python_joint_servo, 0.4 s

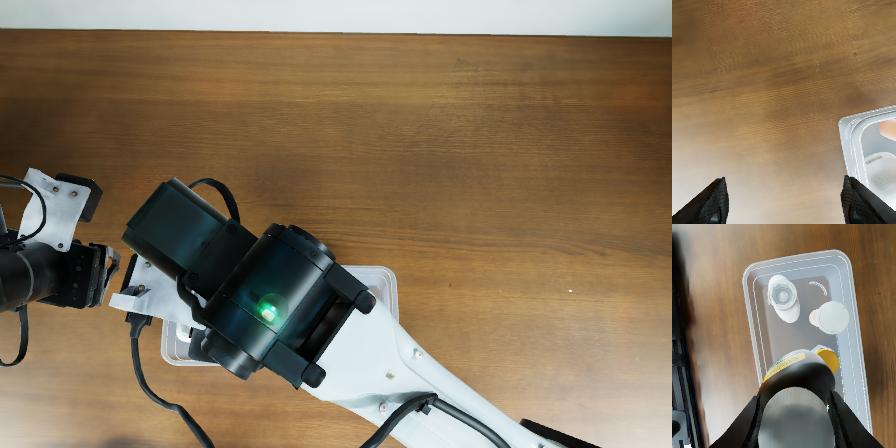R joints 56 113 128 -88 -10 -25, 216 114 267, 2 35 -94, 99 -12 -2, 30. L joints 14 75 71 -65 9 24, 284 297 200, 36 -6 -93, -18 -98 0, 56. Camera 152 -1 790, 29 1 -96, 2 -100 0
right.servo_j([0.972, 1.970, 2.241, -1.535, -0.173, -0.437])
right.gripper.move(0.030)
left.servo_j([0.241, 1.312, 1.238, -1.140, 0.149, 0.421])
left.gripper.move(0.056)

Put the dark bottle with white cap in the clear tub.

right.servo_j([0.984, 1.954, 2.181, -1.472, -0.154, -0.407])
right.gripper.move(0.020)
left.servo_j([0.274, 1.334, 1.291, -1.145, 0.182, 0.435])
